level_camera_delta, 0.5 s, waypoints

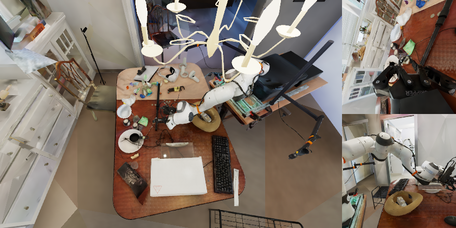R -131 1052 609, -81 55 20, 58 73 36, 44. Camera 1195, 0 84 55, 100 0 0

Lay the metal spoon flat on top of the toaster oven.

R502503479501502506459
